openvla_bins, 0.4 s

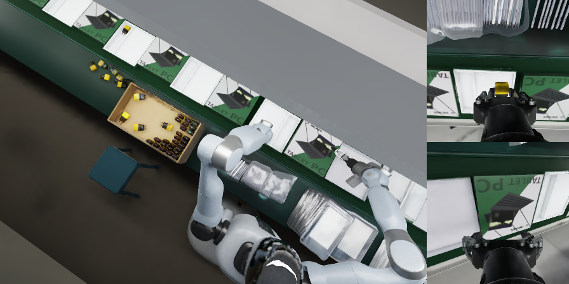R 698 59 1243, -5 -37 93, -77 -57 -27, 103. L 256 -64 1259, 16 -9 98, -86 -50 9, 38. Camera 1368, 0 -19 -98

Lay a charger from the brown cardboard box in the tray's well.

128 128 128 128 128 128 254 170 136 143 127 129 131 59
